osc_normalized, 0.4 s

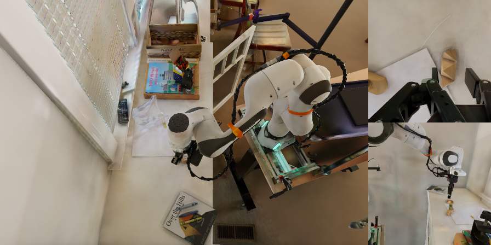R 566 49 57, -2 0 -100, 69 72 -2, 40. Camera 657 392 1080, -13 -44 -89, -96 29 0

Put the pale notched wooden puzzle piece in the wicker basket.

[0.002, 0.000, -0.093, 0.000, 0.000, 0.000, 0.09]
